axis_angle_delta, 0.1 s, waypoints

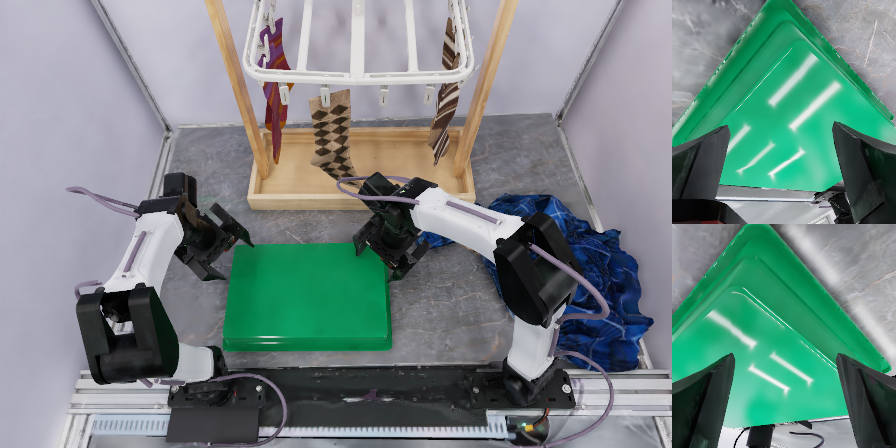R 252 -30 82, 10 10 -99, -67 -73 -14, 82. L 255 283 109, 23 -16 -96, 70 -66 28, 84. Camera -172 9 960, 51 5 -86, 1 -100 -5

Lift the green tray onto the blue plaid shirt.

right position: -0.1 0.3 0.2; rotation: -0.61 -0.68 -0.41 0.2; gripper: 8.0
left position: 0.0 0.0 0.0
